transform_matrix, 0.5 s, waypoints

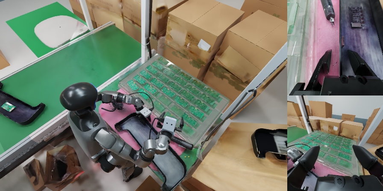R 296 -281 294, 92 38 -12, 39 -92 7, 82. L 272 -136 31, -7 -69 -72, -100 10 0, 41. Camera -54 -431 1000, 39 40 -83, 71 -70 0
right matrix: 0.086 0.394 0.915 0.296 0.110 -0.917 0.384 -0.281 0.990 0.067 -0.122 0.294; gripper: 0.082
left matrix: -0.067 -0.995 -0.071 0.272 -0.717 0.098 -0.691 -0.136 0.694 0.005 -0.720 0.031; gripper: 0.041

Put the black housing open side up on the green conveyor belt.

right matrix: 0.087 0.394 0.915 0.296 0.111 -0.916 0.384 -0.281 0.990 0.068 -0.124 0.294
left matrix: -0.062 -0.995 -0.075 0.271 -0.719 0.097 -0.688 -0.136 0.692 0.011 -0.722 0.030; gripper: 0.000
